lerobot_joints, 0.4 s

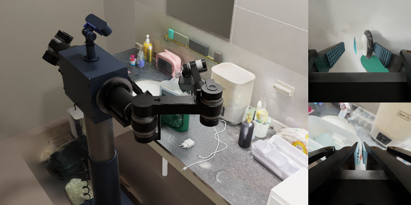R joints 2 53 -95 77 53 22, 536 -63 251, 49 41 -77, 64 -76 1, 7. L joints 43 55 -47 35 -24 -1, 580 243 -110, 44 -54 -72, -47 55 -69, 70. Camera -590 -1270 1310, 49 67 -56, 81 -59 0
{"right_j1.pos": 1.5, "right_j2.pos": 52.7, "right_j3.pos": -95.1, "right_j4.pos": 76.9, "right_j5.pos": 53.1, "right_j6.pos": 22.4, "right_grip.pos": 8, "left_j1.pos": 42.5, "left_j2.pos": 55.5, "left_j3.pos": -47.3, "left_j4.pos": 34.9, "left_j5.pos": -24.5, "left_j6.pos": -0.8, "left_grip.pos": 83}

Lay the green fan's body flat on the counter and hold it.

{"right_j1.pos": 3.2, "right_j2.pos": 52.6, "right_j3.pos": -95.1, "right_j4.pos": 78.8, "right_j5.pos": 53.7, "right_j6.pos": 22.5, "right_grip.pos": 0, "left_j1.pos": 40.5, "left_j2.pos": 42.9, "left_j3.pos": -62.1, "left_j4.pos": 40.9, "left_j5.pos": -23.6, "left_j6.pos": -7.6, "left_grip.pos": 85}
